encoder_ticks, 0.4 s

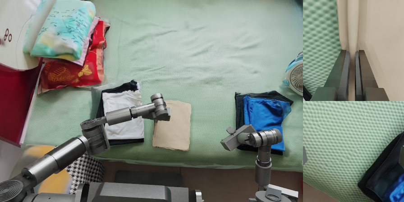R joints 118 -59 -88 -117 36 123 -24, 383 -430 89, 32 -1 -95, 58 -79 21, 80. L joints -138 -115 164 -54 -39 91 -68, 471 -34 29, 0 0 -100, -6 -100 0, 4. Camera 42 -40 1194, 43 3 -90, 6 -100 -1
3390,1378,1047,712,2457,3452,1773,80,481,744,3913,1435,1605,3087,1271,4

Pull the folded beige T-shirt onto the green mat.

3385,1379,1048,709,2458,3450,1774,80,479,745,3930,1443,1595,3073,1266,0
